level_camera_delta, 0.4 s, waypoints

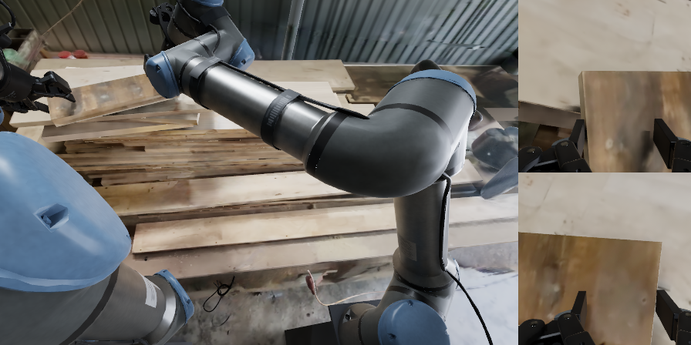R -236 464 627, -49 85 19, 74 30 60, 62. L -473 467 505, 7 85 52, 88 -30 37, 62. Camera 849, 7 82 57, 100 -9 0

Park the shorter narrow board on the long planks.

R515497479500502501499 L520497491501504500499
